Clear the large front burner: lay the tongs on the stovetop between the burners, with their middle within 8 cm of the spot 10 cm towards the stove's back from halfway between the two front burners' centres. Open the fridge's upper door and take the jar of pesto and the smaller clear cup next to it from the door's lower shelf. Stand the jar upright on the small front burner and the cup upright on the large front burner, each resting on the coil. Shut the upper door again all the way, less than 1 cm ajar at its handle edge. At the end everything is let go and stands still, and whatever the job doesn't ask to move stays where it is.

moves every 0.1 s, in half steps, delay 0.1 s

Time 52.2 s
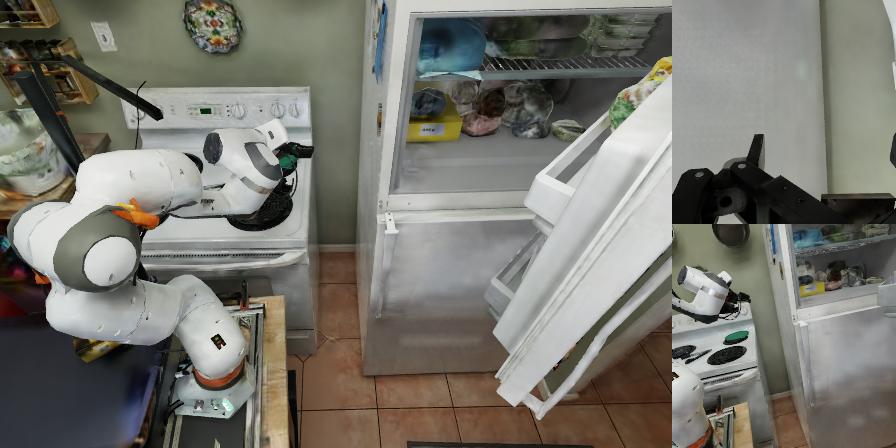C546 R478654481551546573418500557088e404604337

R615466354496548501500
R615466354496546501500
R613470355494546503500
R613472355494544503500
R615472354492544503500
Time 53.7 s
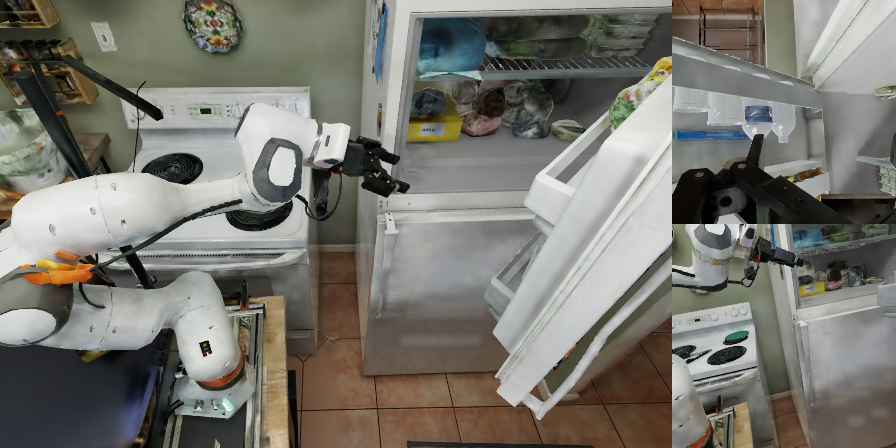C546 R543621398590543506495497600088e389611334

R662506379493540519500
R669514383496540523500
R674522389496540523500
R666530404498538523500
R658538418500536522500
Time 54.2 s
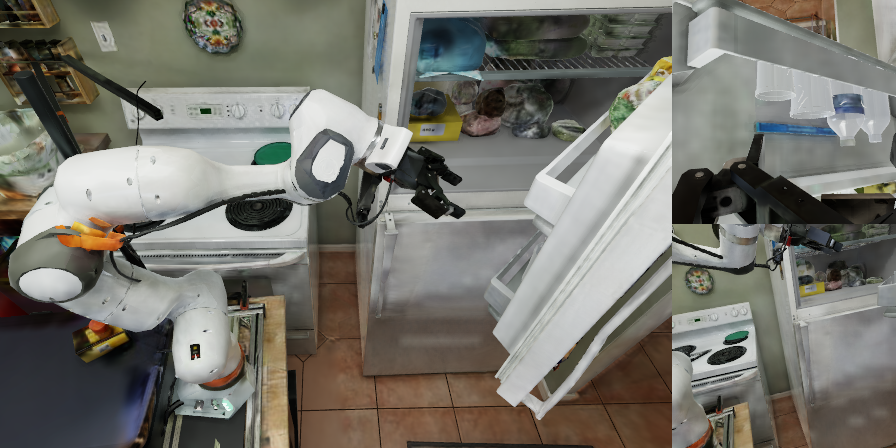C546 R568618375585550483521498598088e403603345

R632542441501528520500
R610540455501522518500
R574538473500514514500
R550534485500510512500
R531532493500506510500
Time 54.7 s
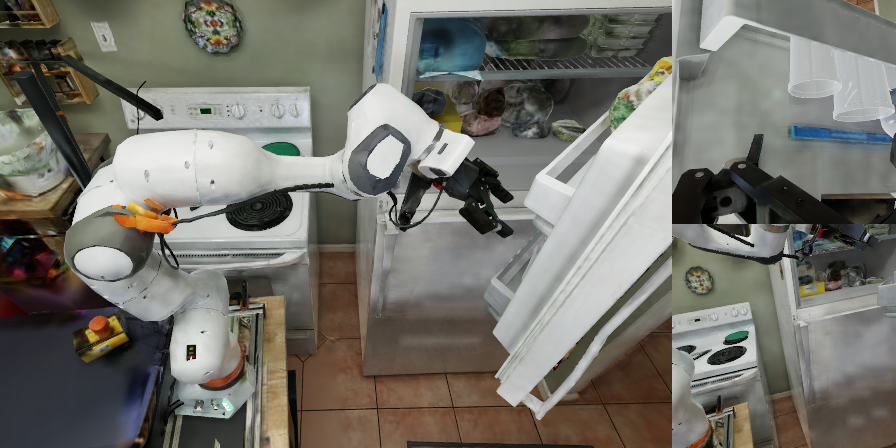C546 R583619367580554474532499595088e419599350

R521532494500506510500
R517534495500504510500
R517536495500504510500
R518534499499502508500
R514524502
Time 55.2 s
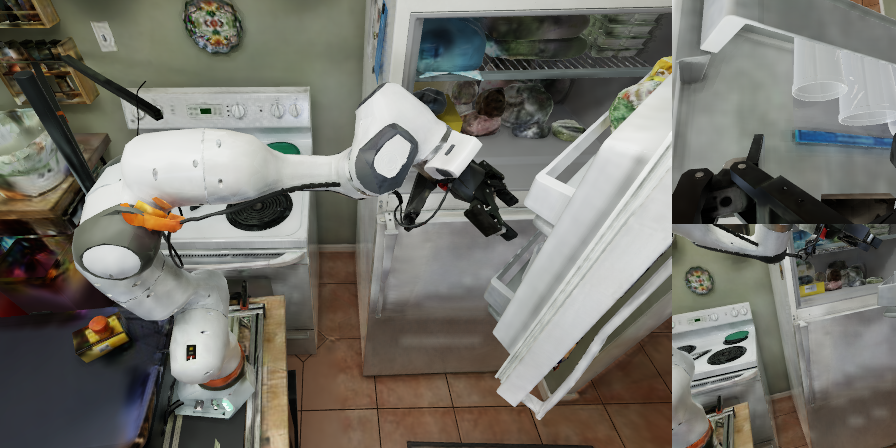C546 R585622366578557472534500594088e422599350

R508512501
hold
R498496500
R494494499
R494498499
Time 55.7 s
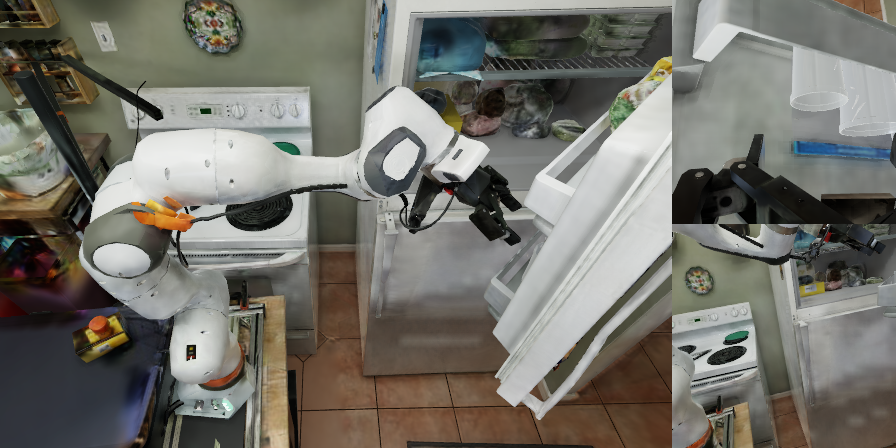C546 R587623366577558472535500594088e424599351

R494500499
R494500499
R494500499
R494500499
R494500499
R494502499
R496502499
R496504499
R498504498
R498504498
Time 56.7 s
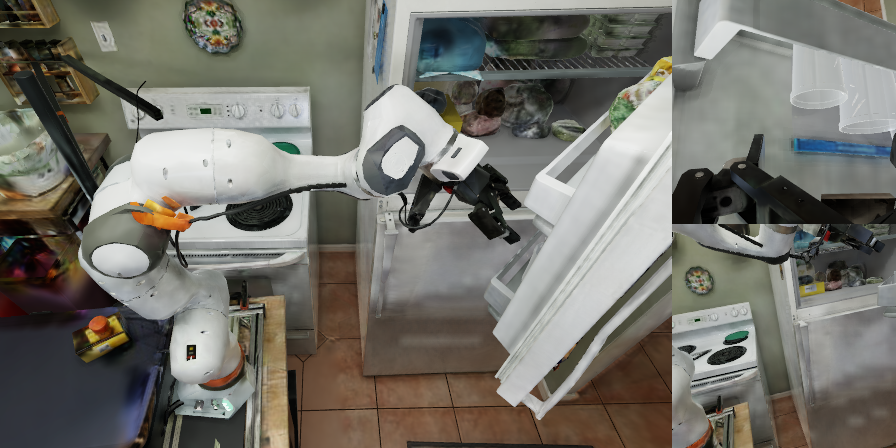C546 R586623366577558472535500594088e424599351

hold
hold
hold
hold
hold
R516512499500500500487
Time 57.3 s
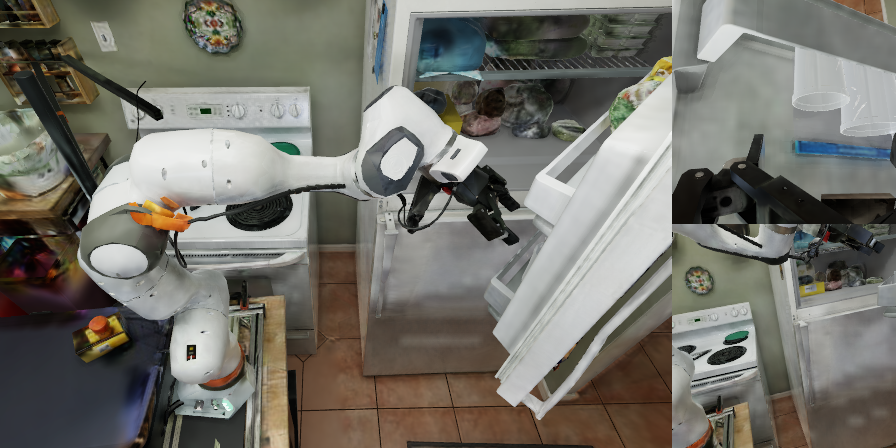C546 R586623366577558472534500594088e424599351

R530524497500498500487
R550542495500496500490
R572556494
R582558492500494498500
R583556490499496496500
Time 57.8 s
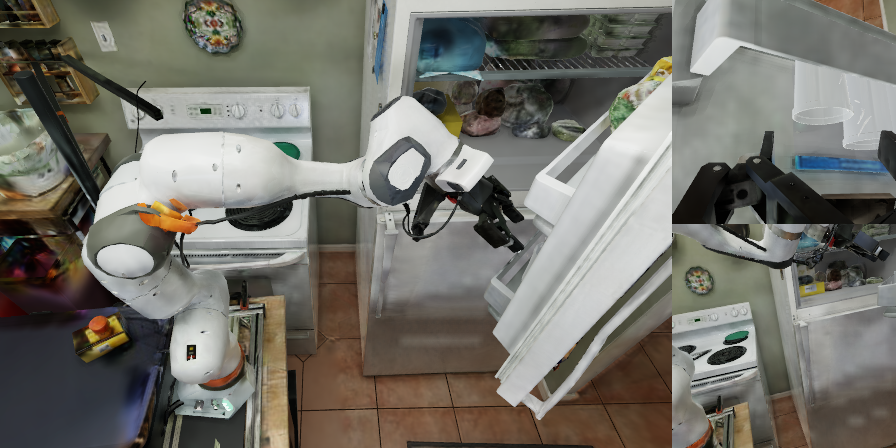C546 R590631365576560473533500594075e428599351

R579540486497496494500
R573526487497498492500
R569516488499500492500
R565512489499502492500
R563512489501502492500
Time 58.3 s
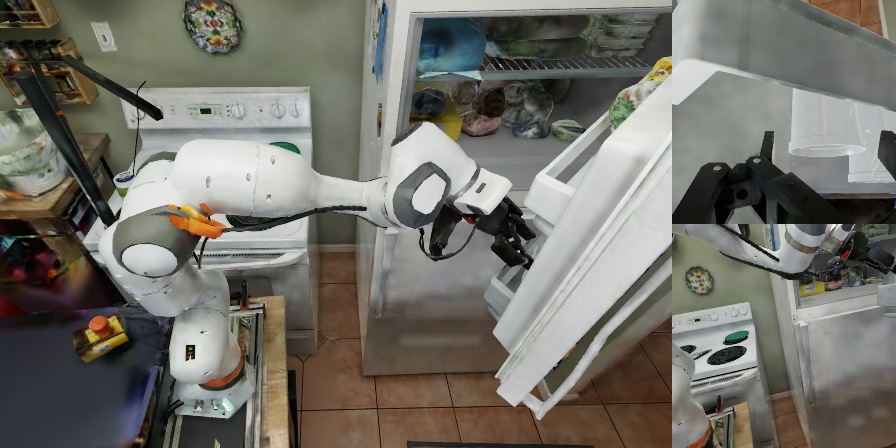C546 R599639362576560474531502595075e436599352

R563514489501502492500
R559512490501502492500
R555510490501502494500
R546502494501502494500
R538496497501502492500
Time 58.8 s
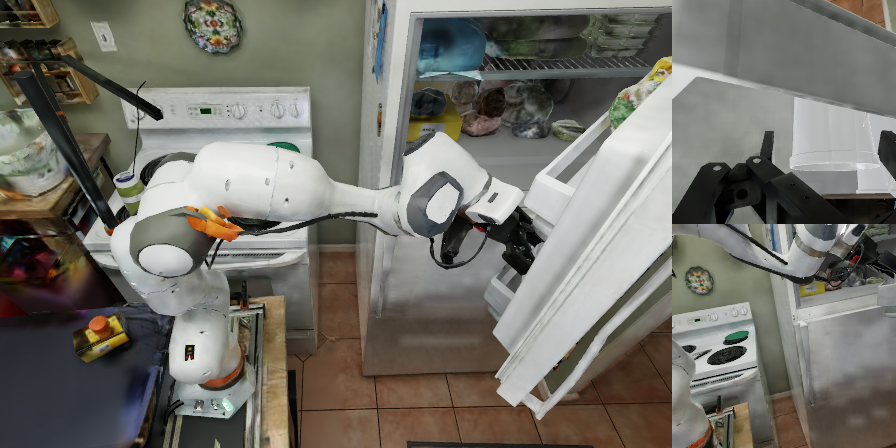C546 R604642361576560474532502595075e441600352

R532494498501500492500
R530492499501500492500
R528494497501502494500
R528496497501502494500
R526498498501502494460
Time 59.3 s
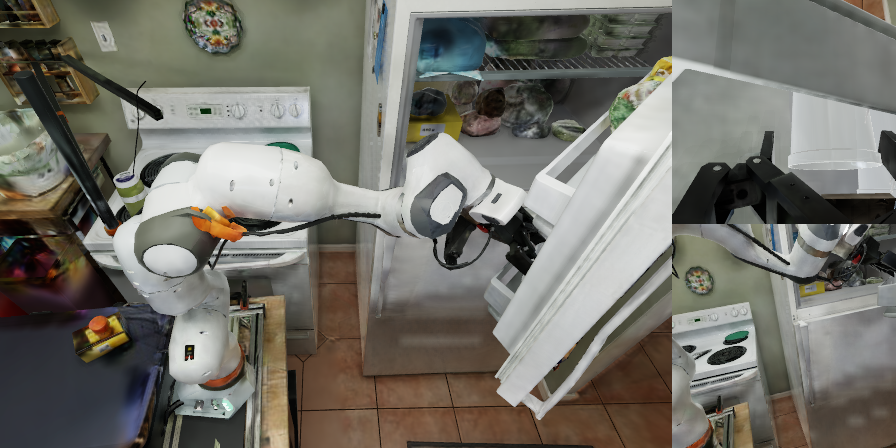C546 R605641361576559474532501595075e442600352

R518500501501500496460
R511500502500500498460
R503498504500500500467
R495488507495500495467
R491476508488500490467
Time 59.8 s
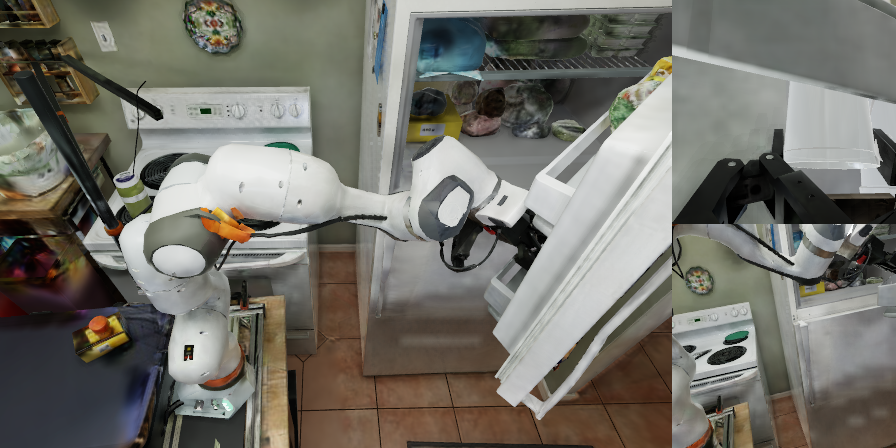C546 R608641361578557474532501595063e445600353

R490478504490500492490
R488484502495500495490
R487488496
R487490494
R485490496
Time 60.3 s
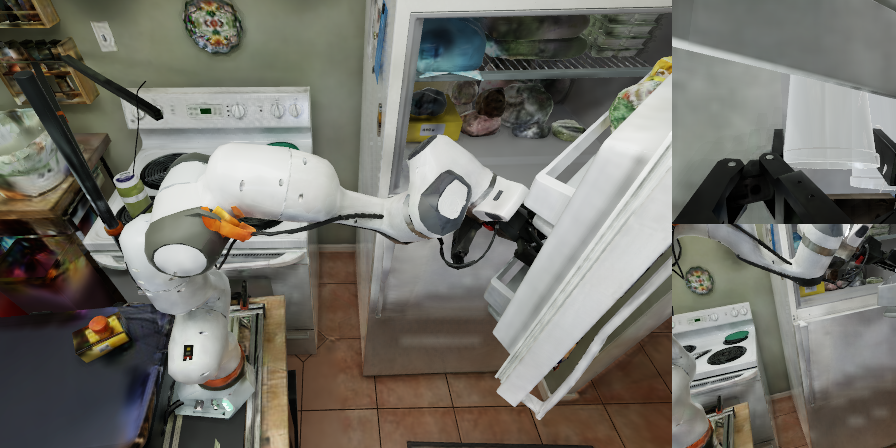C546 R609639362580553471532503595063e445600353

R485492496
R486492498
R487496498
R487502498
R489506498
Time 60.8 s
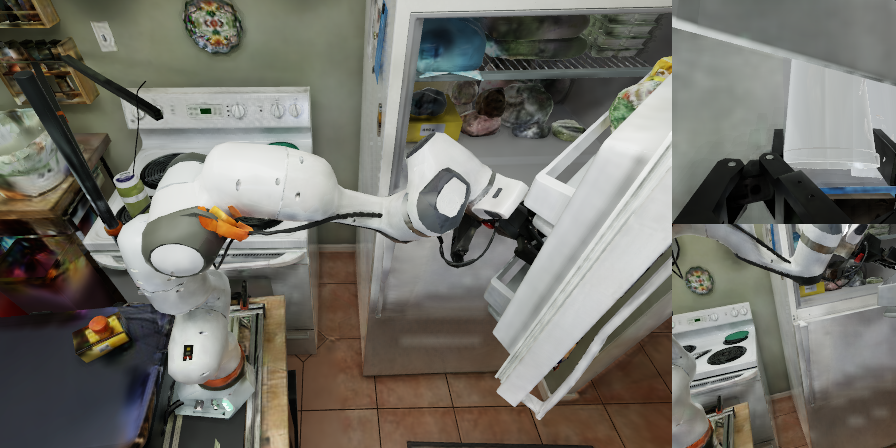C546 R608638361580552471532503595063e444600353

R491508497
R496504499
hold
hold
hold
